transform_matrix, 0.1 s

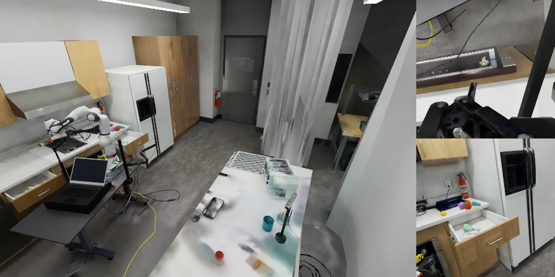R 470 208 386, -4 -1 -100, 40 92 -2, 87. Camera -1600 1720 1543, 19 -86 -48, -98 -21 0
matrix: -0.918 0.395 -0.037 0.470 0.396 0.918 -0.006 0.208 0.032 -0.020 -0.999 0.386; gripper: 0.087

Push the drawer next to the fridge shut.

matrix: -0.918 0.396 -0.007 0.470 0.396 0.918 0.001 0.162 0.007 -0.002 -1.000 0.384; gripper: 0.088
